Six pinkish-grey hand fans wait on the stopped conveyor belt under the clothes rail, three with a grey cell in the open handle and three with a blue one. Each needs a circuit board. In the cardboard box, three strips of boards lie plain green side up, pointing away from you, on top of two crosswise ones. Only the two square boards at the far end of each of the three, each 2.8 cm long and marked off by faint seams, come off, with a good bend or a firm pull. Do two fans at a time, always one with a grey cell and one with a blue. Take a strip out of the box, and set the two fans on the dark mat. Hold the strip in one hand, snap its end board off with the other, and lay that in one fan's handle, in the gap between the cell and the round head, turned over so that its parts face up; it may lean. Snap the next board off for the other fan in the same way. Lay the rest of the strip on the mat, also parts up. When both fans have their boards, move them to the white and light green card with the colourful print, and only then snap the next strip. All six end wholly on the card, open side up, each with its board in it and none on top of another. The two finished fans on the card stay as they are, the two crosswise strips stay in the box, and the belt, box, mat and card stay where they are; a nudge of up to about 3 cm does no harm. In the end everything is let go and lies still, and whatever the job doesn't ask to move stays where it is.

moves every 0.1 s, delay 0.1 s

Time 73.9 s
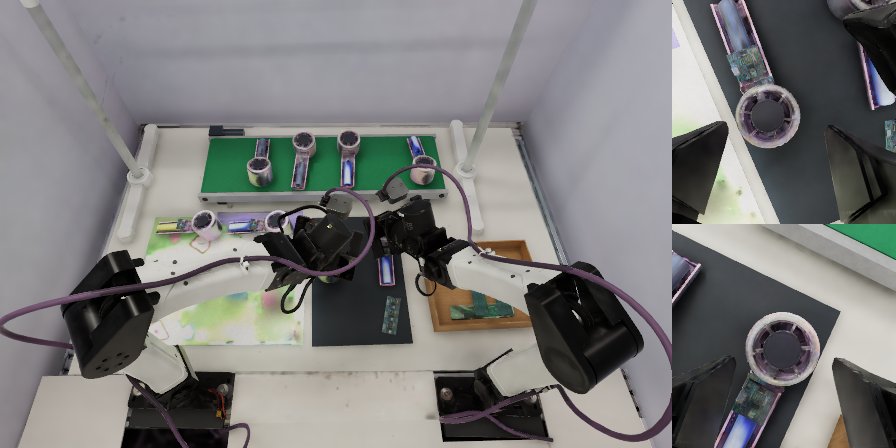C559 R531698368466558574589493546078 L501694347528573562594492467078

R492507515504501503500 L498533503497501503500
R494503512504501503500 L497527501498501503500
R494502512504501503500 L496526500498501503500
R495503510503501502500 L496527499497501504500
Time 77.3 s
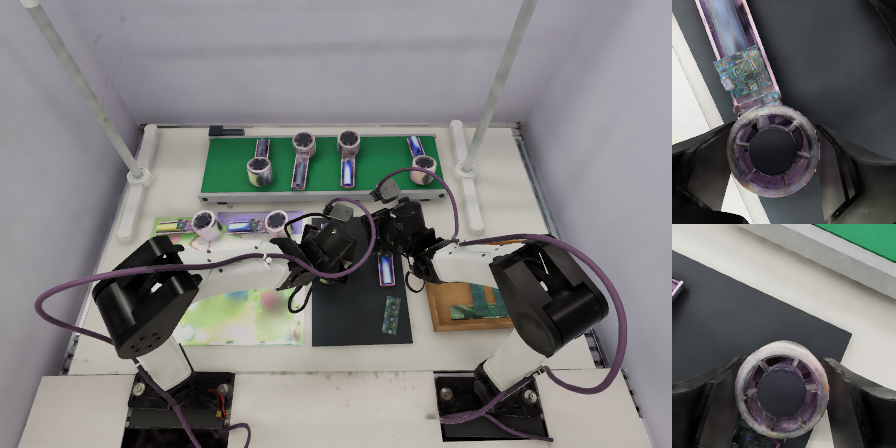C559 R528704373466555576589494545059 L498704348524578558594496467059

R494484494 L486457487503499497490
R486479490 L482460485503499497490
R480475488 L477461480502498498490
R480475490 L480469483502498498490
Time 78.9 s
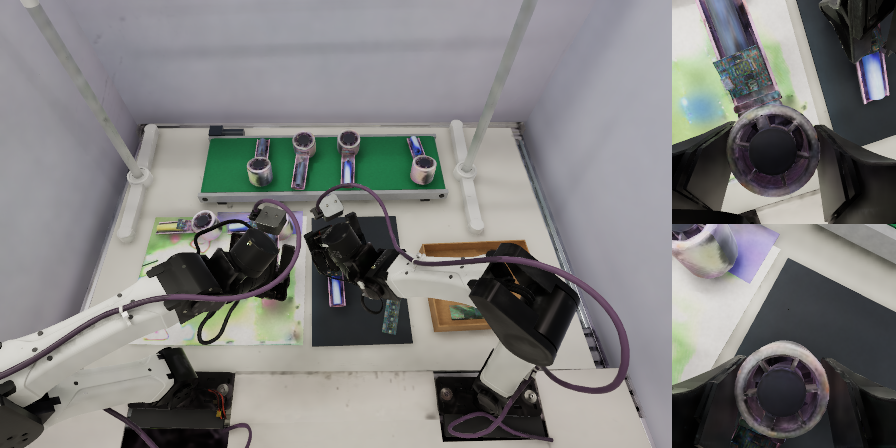C559 R496697358463555575588493547059 L469680329524575561596492472059

R468493492500503499490 L467512489
R469493494500504499490 L468514489500502502490
R463492495500504499490 L461518487
R469494494 L468515488500502502490
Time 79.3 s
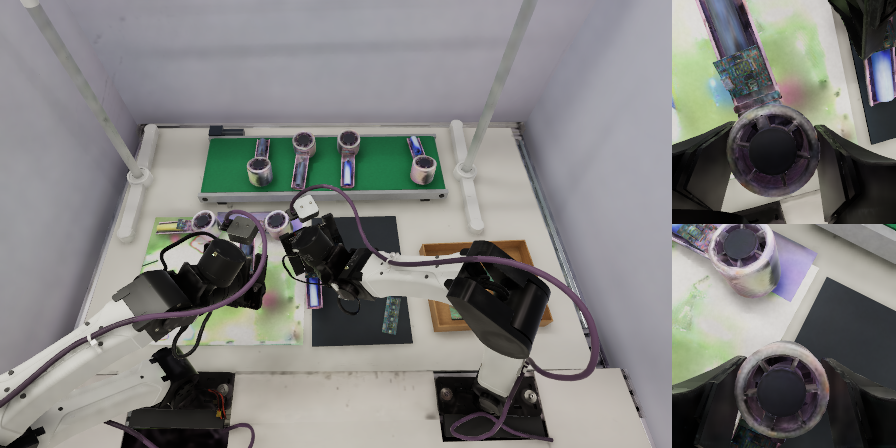C559 R482695356463554575588494547059 L455684326521575563597492476059

R470495493500503499490 L470514487500503501490
R471495494500503498490 L470516486500504501490
R463493494500503498490 L464520485499504502490
R469494494 L471517487499505502490
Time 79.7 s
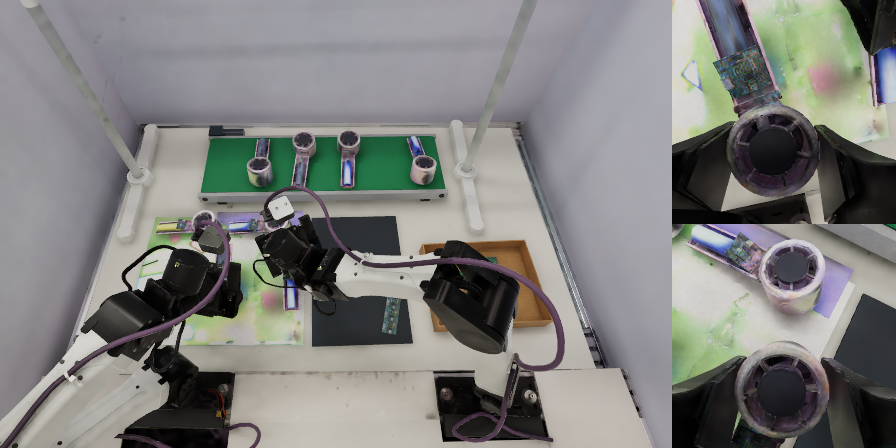C559 R472695355463554575588494547059 L445686323520574565598491480059

R470497496500503498490 L474516487499508502490
R472501500500503497490 L475516488499510501490
R466503505500503497490 L469517487500510501490
R473504503500503498490 L479513490500511501490
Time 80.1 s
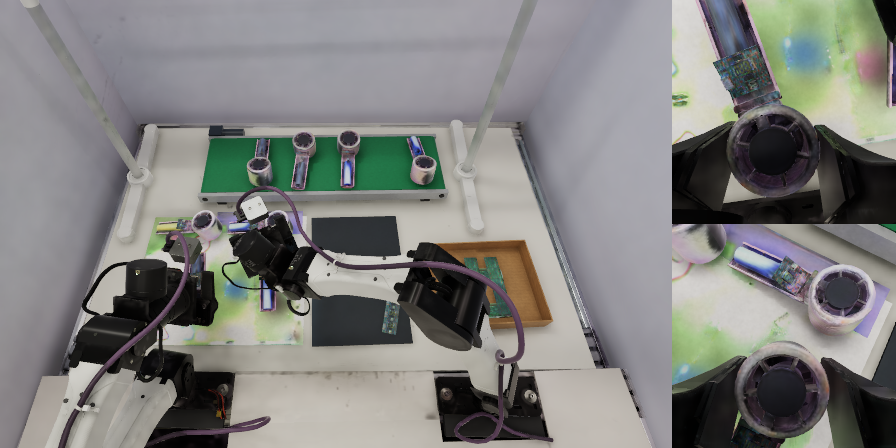C559 R459694355463554576588494547059 L431691320513575565599493488059

R473506503500502497490 L483512494501516500490
R472506504500502497490 L484511499502519499490
R464505508 L473513502502516498490
R472505506 L479510504504515499490
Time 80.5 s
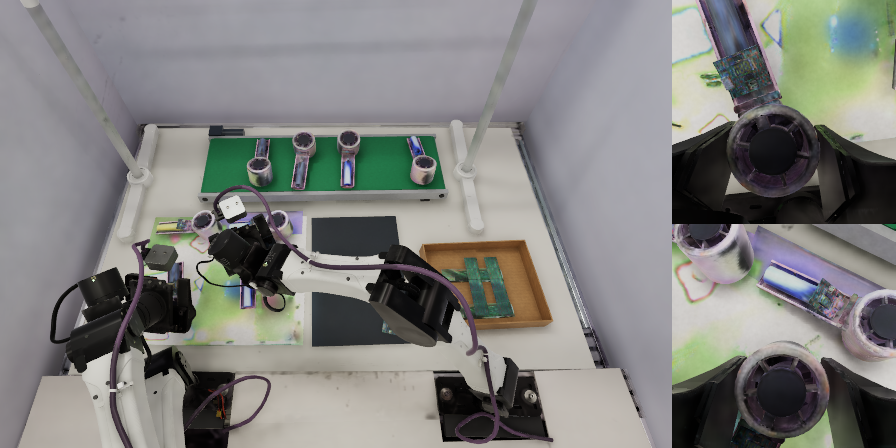C559 R446697358463554576588495547059 L418695316511579561599492492059

R482508503500502497490 L482506508507518500490
R491508500499502496490 L482502511510517501490
R491505501500502497490 L477501512509513501490
R491503501 L475499512509510502490
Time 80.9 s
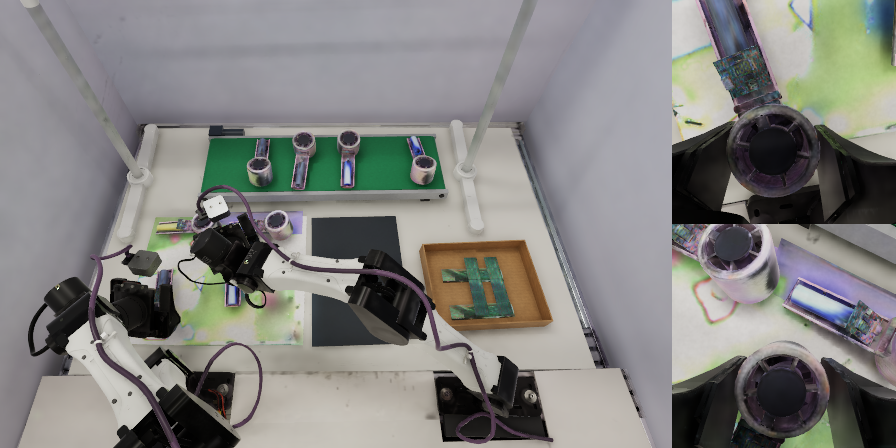C559 R440701360464555575588494547059 L411700315519579558598488486059

R494502500 L479494516510510504490
R498501498 L481493516511508505490
R501500497 L484494515510507504490
R502499498 L487496513509505503490
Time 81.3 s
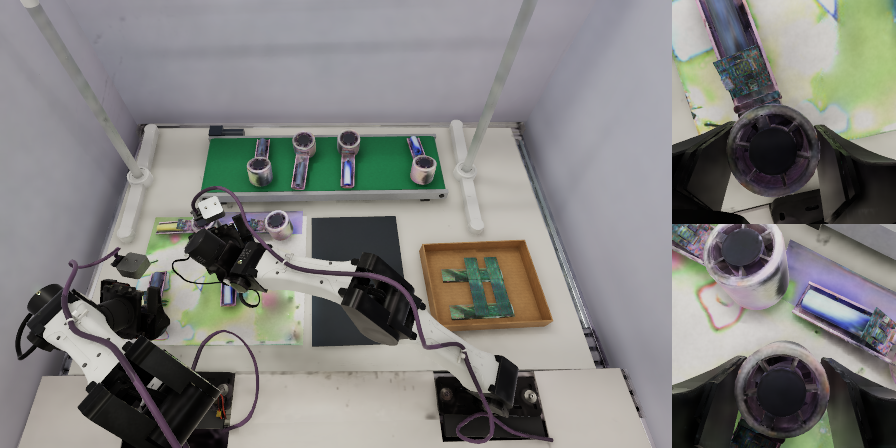C559 R438703360464555575588493547059 L406702316521579558597488481059

R502498498 L488496513508504502490
R502499498 L489496513508504502490
R502499498 L491495513508504501490
R502500498 L493495512508503502490
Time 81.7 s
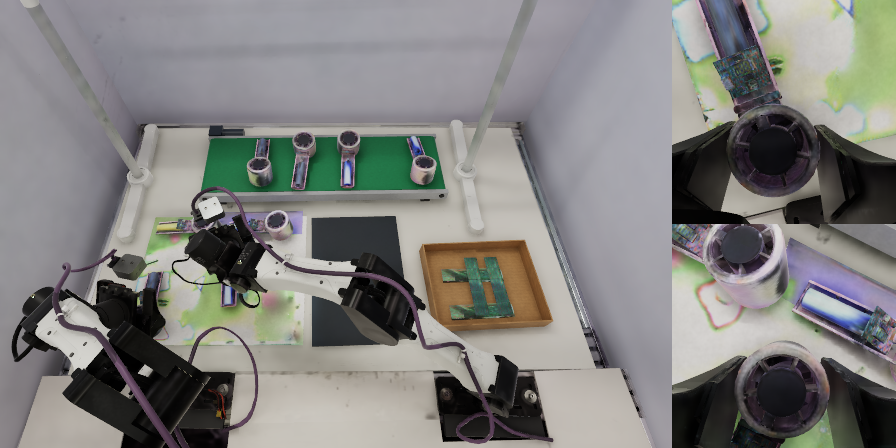C559 R438703360464555575588493547059 L404704316521579558597489479059

R502500498 L495496512508503502490
R501499498 L497495511508503501490
R501499498 L499495510507503500490
R502500498 L502495509507502499490
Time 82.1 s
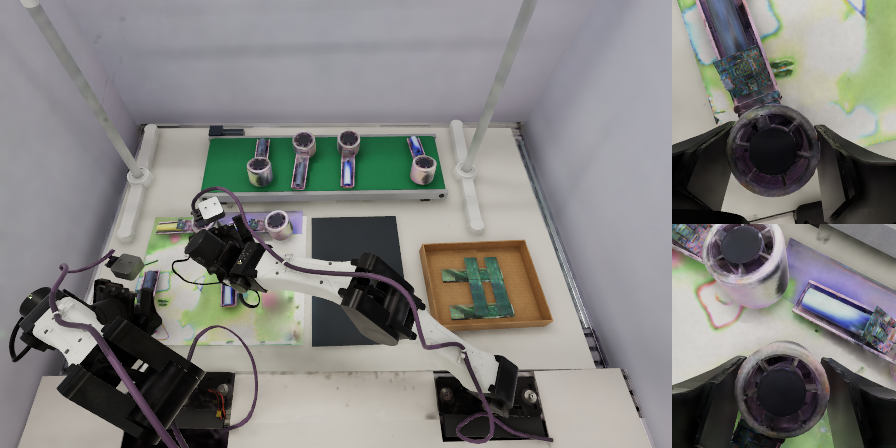C559 R438703360464555575588493547059 L401704317520578559597491479059

R501499498 L503495509506502499490
L503494509506502499490
L503494509506502499490
L503495508506502499490
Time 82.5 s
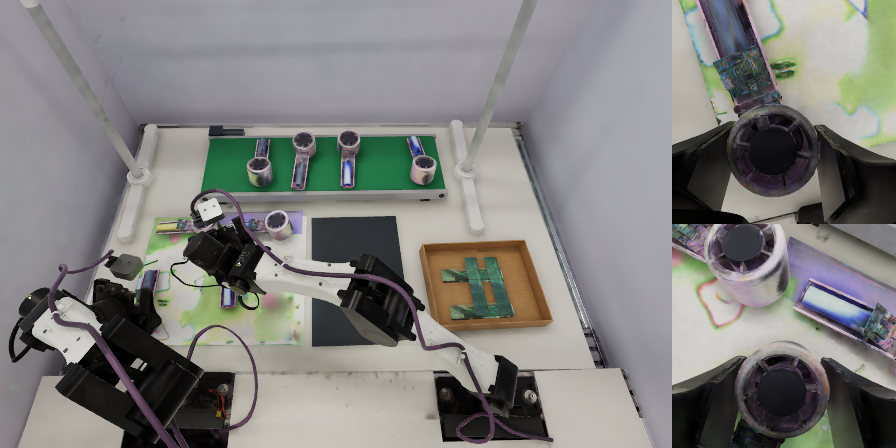C559 R438703359465555576589493546059 L401704317520578560597492478059

L502496507505502499490
L501497504503502500490
L501499502
hold
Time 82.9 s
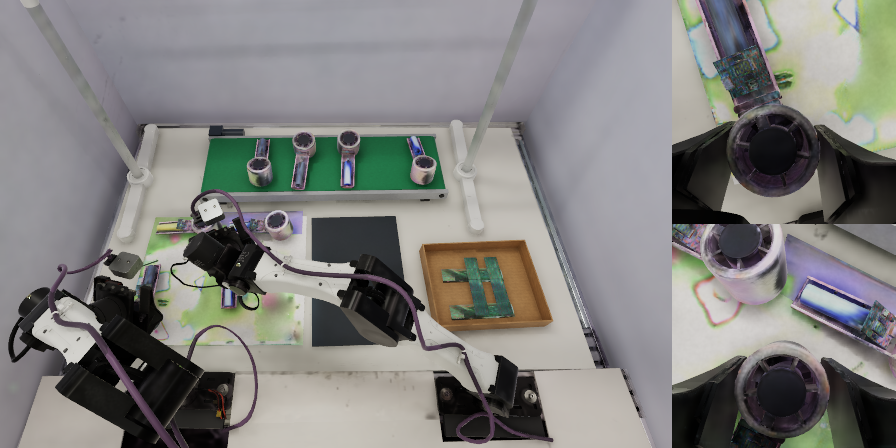C559 R438703359466555576589492546059 L402703319522575563597491476059

R499498501
hold
hold
hold
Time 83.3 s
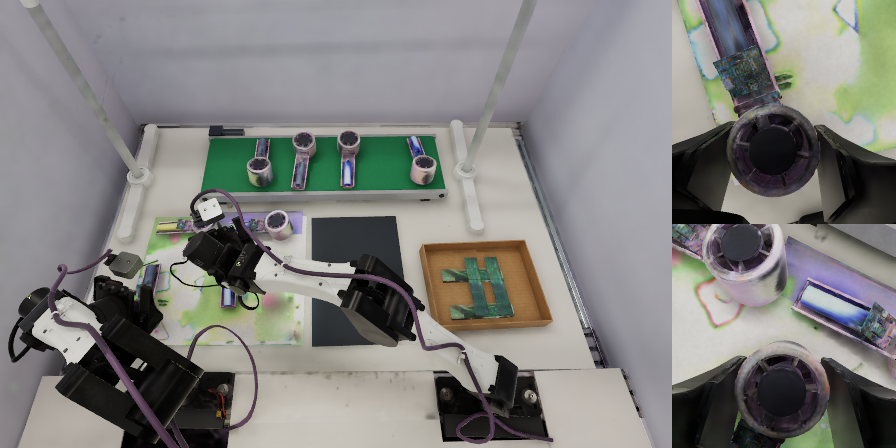C559 R438702359466555576589492546059 L402703319522574563597492476059

hold
R500503501 L499503499
R500506500 L499506499
R500509500 L500509499
R500511500 L501512499
R500510500500500501521 L503512498499500499520
R500509500500500501520 L504511497498499498520
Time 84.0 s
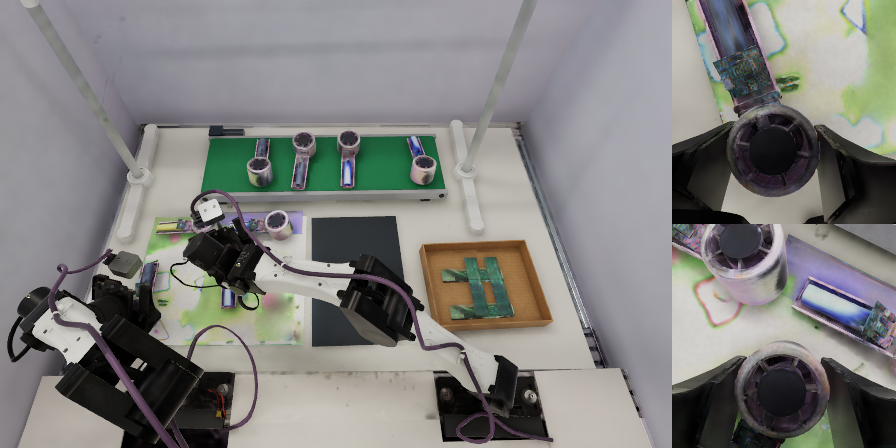C559 R438703359466555576589492546059 L401703320520574564597494476059

R501508500500500500518 L504509497498499498519
R503510499 L505508496498499497500
R504511499 L506508495497499496500
R504511499 L507508495497499496500
